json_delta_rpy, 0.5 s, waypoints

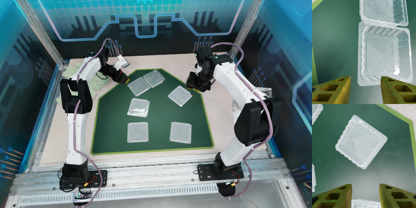R 361 -213 166, 29 17 -94, -19 -95 -23, 29. L 520 129 71, 12 -66 -74, -83 -48 29, 33. Camera -136 -6 824, 53 -3 -85, -6 -100 0

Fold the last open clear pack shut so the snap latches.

{"left": {"position": {"x": 14.0, "y": -34.8, "z": -43.2}, "rotation": {"roll": -0.2, "pitch": -0.1, "yaw": -0.2}, "grip": 0.37}}
